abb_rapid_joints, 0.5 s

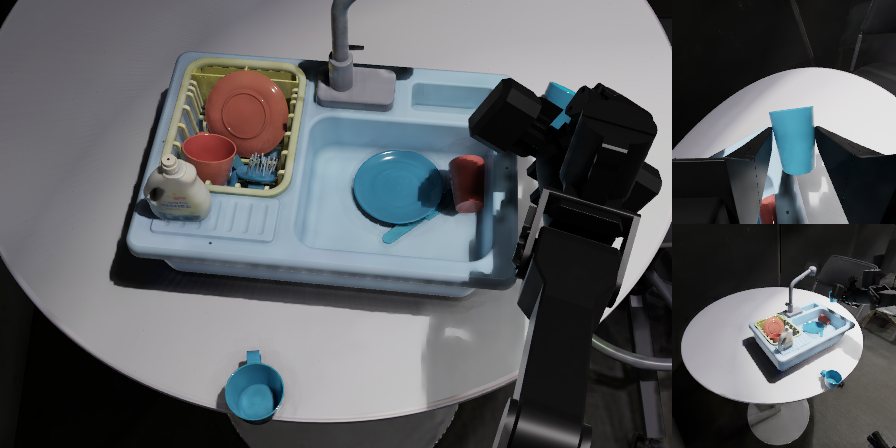R joints -19 136 109 6 -13 24, 652 -179 154, 93 -7 -35, -24 -86 -45, 37. Camera 143 17 799, 50 3 -86, 4 -100 -1
MoveAbsJ [-18.7,135.8,108.6,6.2,-13.3,23.9], vmax, fine, tool0;
g_MoveTo 36.6;

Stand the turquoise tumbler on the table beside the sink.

MoveAbsJ [-26.2,147.5,108.8,25.5,-16.9,21.0], vmax, fine, tool0;
g_MoveTo 31.6;
